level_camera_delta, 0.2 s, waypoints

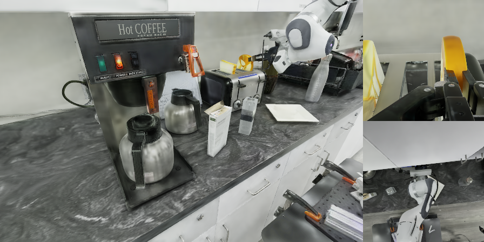R 365 181 964, -49 27 83, 87 4 50, 11. Camera 426, -1 49 87, 100 3 0

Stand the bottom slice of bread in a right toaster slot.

R493522513496499497490
